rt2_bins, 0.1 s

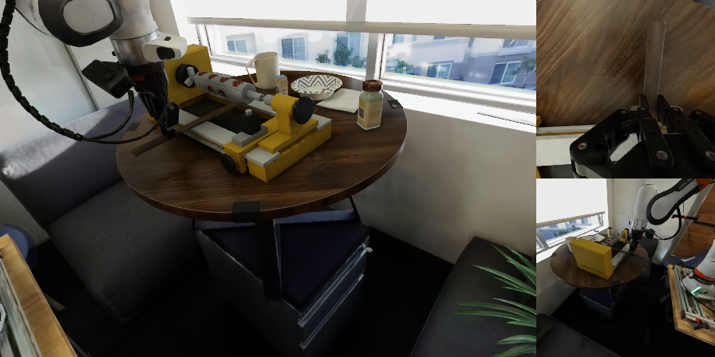R 489 28 61, 3 8 -100, 5 100 8, 19. Camera 218 -588 370, 54 59 -60, 67 -73 -11

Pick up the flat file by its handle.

0 128 130 128 128 128 123 255
